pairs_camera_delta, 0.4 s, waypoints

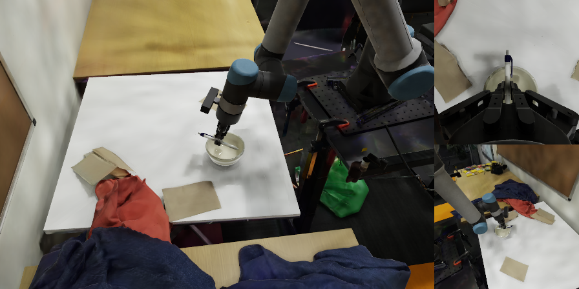R 7 -18 1148, -22 62 75, 30 -69 66, 10. Camera 912, 0 -69 -72

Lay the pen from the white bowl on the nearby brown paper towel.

position x=-73 y=+105 z=-74 rotation rx=-1.2 ry=-7.7 rz=-27.4 grip=-10
